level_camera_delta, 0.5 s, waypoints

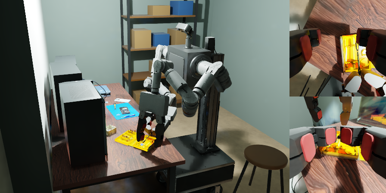R 44 786 1484, -37 21 -90, -93 0 38, 2. L 25 777 1354, -12 97 -20, -75 5 65, 106. Camera 852, 0 34 94, 100 0 0

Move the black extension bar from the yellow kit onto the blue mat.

R502489501500501500498 L499497500500498500500
